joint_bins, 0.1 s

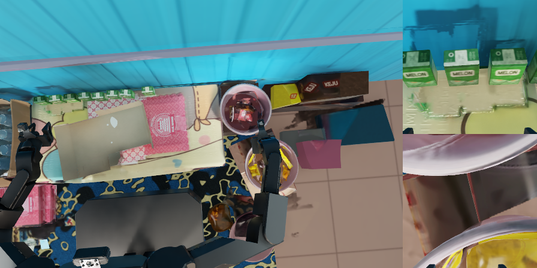R joints -29 65 34 -60 -68 20 68, 395 -586 91, 14 2 -99, 9 -100 -1, 33. L joints 33 -50 -43 102 54 35 -40, 534 324 201, 82 0 -57, -1 -100 -1, 59. Camera 342 -328 1377, 9 0 -100, -8 -100 -1

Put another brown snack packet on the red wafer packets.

133 133 128 129 126 139 127 85 128 128 128 128 128 128 128 153
